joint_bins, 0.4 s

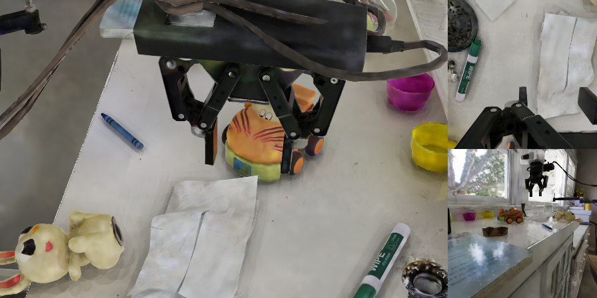R joints 6 -14 -25 -124 -6 112 -82, 457 -180 134, 0 0 -100, -92 40 0, 60. Camera 333 -595 487, 19 76 -62, 97 -24 0

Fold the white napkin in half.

done
